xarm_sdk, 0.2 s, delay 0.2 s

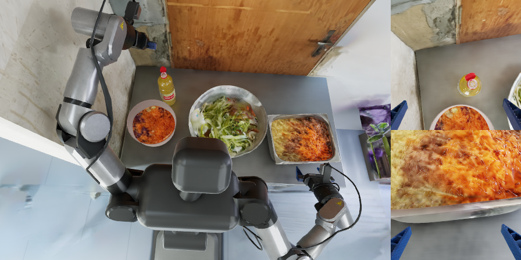R 163 -582 114, 74 0 -67, 0 -100 0, 101. L 538 219 510, 57 -10 -82, -16 -99 1, 101. Camera -41 -11 1164, 34 0 -94, 5 -100 1
right.set_servo_cartesian([163.4, -582.0, 114.4, 179.8, -47.6, 0.3])
right.set_gripper_position(850)
left.set_servo_cartesian([538.0, 218.9, 509.5, 179.4, -35.2, -8.8])
left.set_gripper_position(850)

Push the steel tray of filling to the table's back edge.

right.set_servo_cartesian([172.5, -581.9, 89.5, 180.0, -47.7, 0.1])
